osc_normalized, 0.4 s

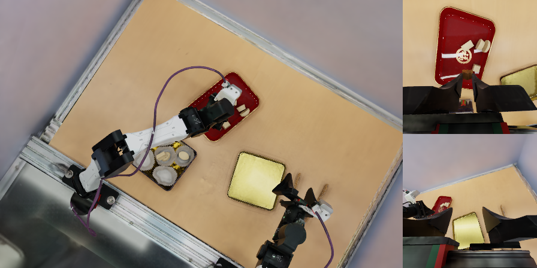R 361 -277 235, 98 6 -20, -2 -94 -34, 81. L 444 52 86, 58 -10 -81, -8 -99 7, 26. Camera 183 -42 1485, 12 8 -99, 52 -85 0

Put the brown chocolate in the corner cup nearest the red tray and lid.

[0.000, 0.000, 0.000, 0.000, 0.000, 0.000, -1.00, -0.326, 0.073, 0.008, -0.010, -0.044, -0.288, 0.66]
